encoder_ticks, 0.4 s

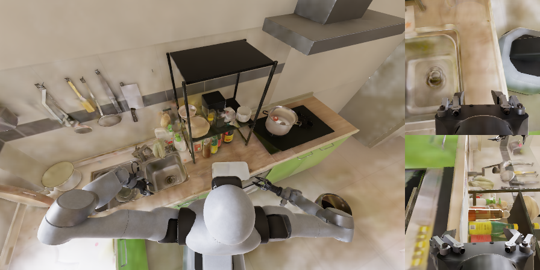R joints -63 16 -21 76 -65 32 68, 351 -308 42, 50 86 0, 0 0 100, 89. L joints 55 44 16 -117 -54 -10 43, 258 399 140, 9 -33 -94, -97 -26 0, 54. Camera -120 68 1167, 63 0 -78, -2 -100 -1
1336,2227,1813,2917,1312,2407,2826,89,2676,2546,2228,711,1436,1939,2533,54

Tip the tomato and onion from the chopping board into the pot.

1329,2216,1811,2918,1313,2406,2834,90,2676,2546,2228,711,1436,1939,2533,55
